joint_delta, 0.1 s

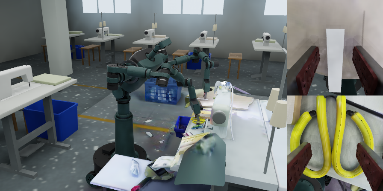R joints 35 103 145 68 84 -48 -122, 690 -5 29, 21 14 -97, 51 -86 -1, 48. L joints -56 41 26 -98 82 -75 111, 633 392 52, 0 0 -100, 39 -92 0, 34. Base. Head 5 60. Camera 1147 -1646 806, -45 82 -34, 88 48 0

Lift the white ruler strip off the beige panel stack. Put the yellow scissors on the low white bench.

R493503495495496504500499 L506501503501504507500501 B500500500
